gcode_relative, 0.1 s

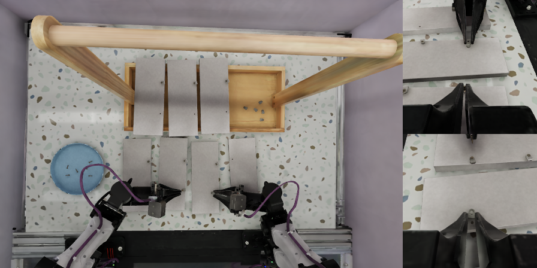R 174 -116 35, 11 97 -23, 99 -11 -1, 9. L 191 18 69, -7 -98 -19, -100 7 2, 5. Camera 378 -20 900, 1 -6 -100, -2 -100 5

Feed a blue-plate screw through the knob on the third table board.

T1 G91 G1 X-0.4 Y-0.2 Z1.5 A0.0 B0.2 C0.0 S2.9
T2 G91 G1 X0.0 Y0.0 Z0.0 A0.0 B0.0 C0.0 S0.0
